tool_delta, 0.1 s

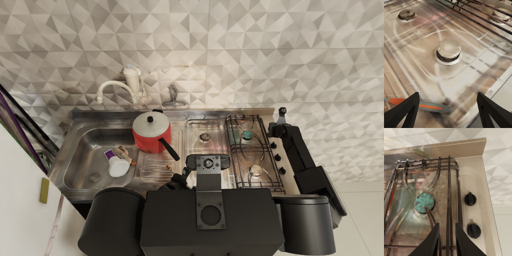R 392 822 778, -10 66 74, 99 14 1, 19. L -7 891 518, 54 55 64, 77 0 -64, 71. Camera 1092, 0 72 69, 100 0 0

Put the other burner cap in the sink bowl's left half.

R500500500500500500501 L503499502500500500504
